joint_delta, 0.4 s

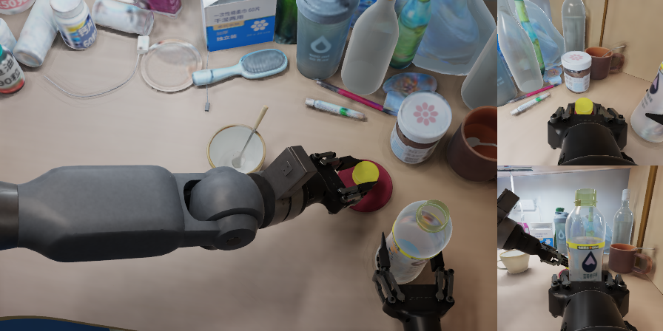R joints -95 70 21 119 12 -1 8, 422 -177 78, 96 17 -21, 17 -98 0, 63. L joints -5 -58 70 -95 -75 11 -18, 531 -116 42, 51 -65 -56, -78 -62 0, 39. Camera 122 4 941, 40 7 -91, 16 -99 0

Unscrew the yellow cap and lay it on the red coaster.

R500500500500500500500460 L512490507519510486505461
